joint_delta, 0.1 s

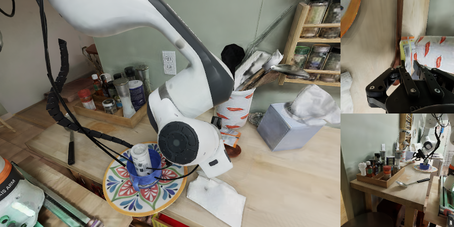R joints -30 30 -25 -122 103 131 -47, 450 -455 57, 77 -1 -64, 64 -2 77, 28. Camera 22 -546 469, 69 43 -58, 48 -87 -8

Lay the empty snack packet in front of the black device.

R503521505519509510500501
